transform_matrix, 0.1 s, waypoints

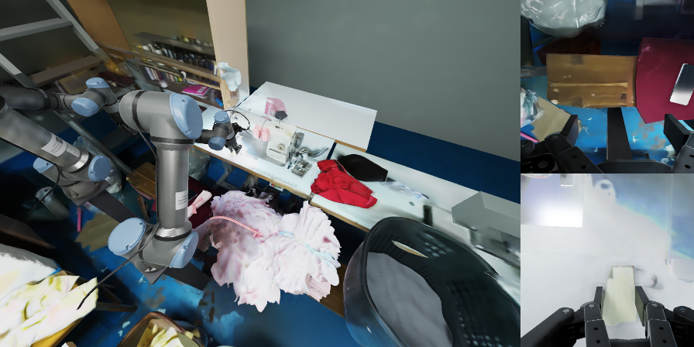R 674 -151 15, 21 3 -98, 15 -99 0, 36. L 345 347 141, 0 0 -100, 9 -100 0, 87. Camera 66 -757 855, 52 34 -79, 56 -83 1
right matrix: 0.966 0.150 0.212 0.674 0.146 -0.989 0.032 -0.151 0.215 0.000 -0.977 0.015; gripper: 0.036
left matrix: 0.996 0.094 0.001 0.345 0.094 -0.996 -0.001 0.347 0.001 0.001 -1.000 0.141; gripper: 0.087

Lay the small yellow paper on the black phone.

right matrix: 0.967 0.149 0.208 0.673 0.148 -0.989 0.024 -0.152 0.209 0.008 -0.978 0.014; gripper: 0.000
left matrix: 0.996 0.085 -0.006 0.345 0.085 -0.996 -0.002 0.347 -0.006 0.002 -1.000 0.141; gripper: 0.088
